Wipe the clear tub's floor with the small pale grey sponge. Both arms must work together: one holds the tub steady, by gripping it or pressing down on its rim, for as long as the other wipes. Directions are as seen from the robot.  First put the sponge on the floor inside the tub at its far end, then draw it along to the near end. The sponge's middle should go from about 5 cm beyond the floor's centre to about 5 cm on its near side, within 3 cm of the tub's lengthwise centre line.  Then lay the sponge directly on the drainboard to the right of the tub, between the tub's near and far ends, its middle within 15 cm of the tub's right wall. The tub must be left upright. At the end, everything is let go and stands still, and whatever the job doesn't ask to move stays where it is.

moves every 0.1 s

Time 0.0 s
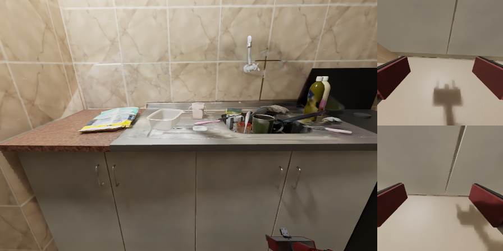C521 R606699389500568573600501499092e610660257 L391710371498568573600501502092e390662239 E500521

L507492505501499497500e504500503
R502500501 L527469518505498487500e513501511
R503500501 L549437531509496476500e525501520
L568404540513496466500e536500530
L579375538515498459500e544497536
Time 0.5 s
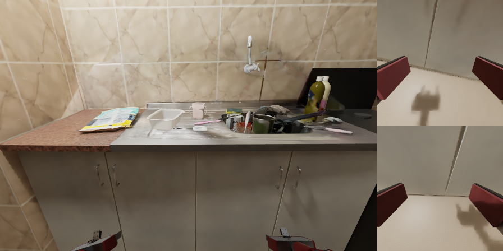C521 R606699389500568573600501499092e610660257 L413678383517553583592461506092e401662247 E500521

L580355527516502456500e548492540
L547410513510503474500e529494525
L542406502511506475500e529491524
L555359489516510464500e542485533
L551346475518513463500e545481536
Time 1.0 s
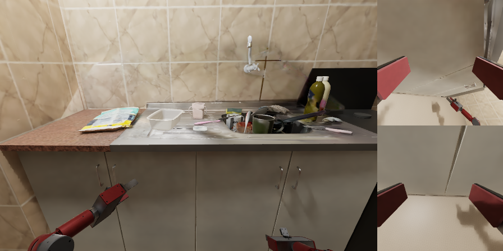C521 R606699389500568573600501499092e610660257 L442612385548509587549415482092e421657262 E500521

L537367465516514470500e539480531
L524400465513512478500e530483523
L513443476508508488500e517490513
L506478491504503496500e506496505
L502495499
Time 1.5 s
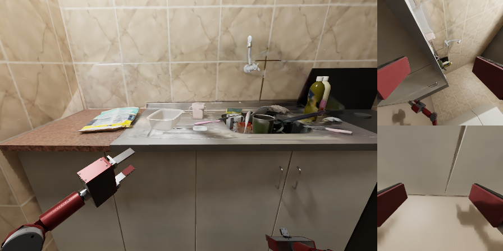C521 R606699389500568573600501499092e610660257 L451577373559481579521410463092e433651271 E500521

hold
L502498500
L502498500
L502498500
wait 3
R490491502501500503500e496500501
R463468509505499512500e483501505
R431434515510497523500e467500510
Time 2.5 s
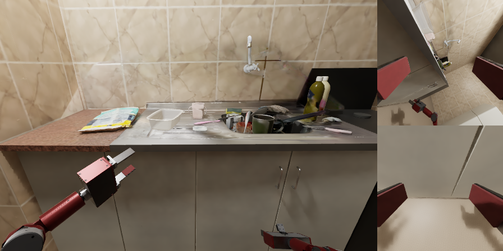C521 R600693390495566575600508500092e608660257 L451576373558480579521410462092e433651271 E500521

R408401514513495531500e454498514
R397370504516492537500e443495516
R402349487518489540500e437490515
R445407488511493524500e461493509
R454403475513491522500e460490507
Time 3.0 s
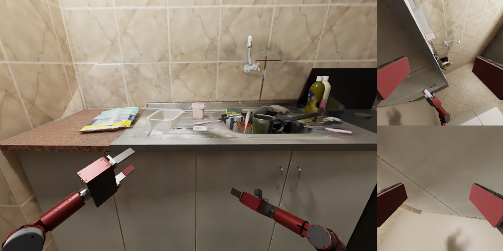C521 R553627388452525584574563524092e579656265 L451576373558480579521410462092e433651271 E500521

R446357450519486532500e443482509
R466405464513490521500e462487507
R480417458513491517500e466486504
R479390433518488522500e453479504
R483394425519487521500e453476503
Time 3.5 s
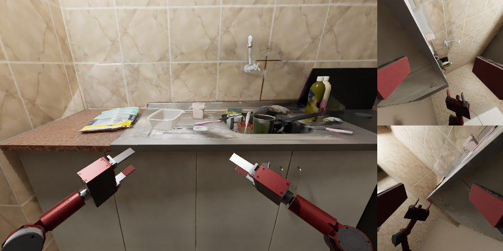C521 R537569360434476571535574558092e557648267 L451576373558480579521410462092e433651271 E500521

R493426439514490515500e466481501
R498460463508495508500e481489500
R500486486503498503500e492495499
R500498498
hold
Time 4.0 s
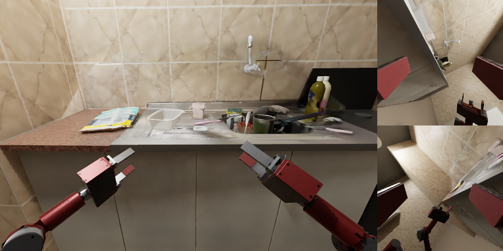C521 R536554346432462563522570567092e549643269 L451576373558480579521410462092e432651272 E500521

hold
hold
R499495500497500493478 L500495500497502505468
R499491500494499487478 L500489500495504509468
R501492500497500490494 L500491500497503507491
R501492501497500490500 L500490500497503507500
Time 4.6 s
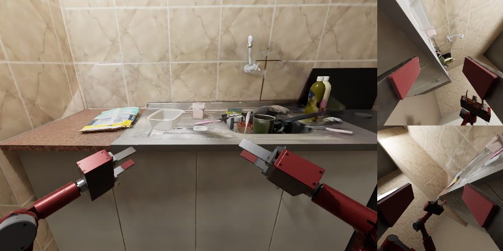C521 R535551346427476564531571563072e557638285 L452573373564491576528410466063e427647283 E500521

R500490501494499486500 L500488500495504510500
R502492500497499490500 L499489500497502507500
R501492500497499490500 L499490500497503506500
R500490500494499486500 L500488500495505509500
R501490500497500490500 L499490501497502507500
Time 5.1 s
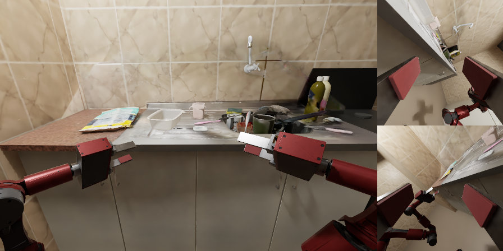C521 R536547346423498564545569557071e567620310 L451567373569507572539413471062e416637301 E500521

R501491500497500491500 L499491500497502507500
R501490500494499486500 L500489499495504510500
R501493500496499490500 L499490500497503507500
R501491500496499491500 L499489500497503507500
R500493501496498490500 L500488500495504510500
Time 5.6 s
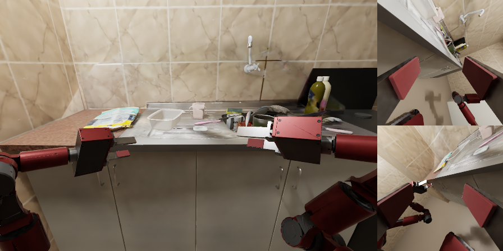C521 R536544346423519561557564552071e573602323 L452564372571523566550417475062e408625314 E500521

R501492500497499491500 L500491500498502506500
R500494500497500494500e514482503 L499495500499500502500
R500494501498499494500e504481501 L500494500496502505500
R501493500497500493500 L500494500497502505500
R500493500497499493500 L499489500497503506500
